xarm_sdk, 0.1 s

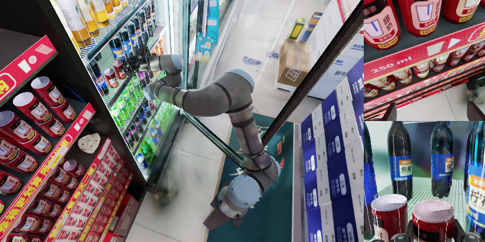R 815 -409 1280, 80 57 -17, 58 -82 0, 50. L 368 364 1355, 48 1 -88, 1 -100 0, 88. Camera 76 3 1936, 35 -44 -83, -78 -63 0
right.set_servo_cartesian([815.1, -408.6, 1280.3, -179.6, -80.5, 34.9])
right.set_gripper_position(483)
left.set_servo_cartesian([367.6, 363.6, 1355.4, -179.8, -28.8, 0.3])
left.set_gripper_position(850)

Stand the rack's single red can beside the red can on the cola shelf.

right.set_servo_cartesian([816.7, -407.0, 1275.8, -179.6, -80.5, 35.0])
right.set_gripper_position(99)
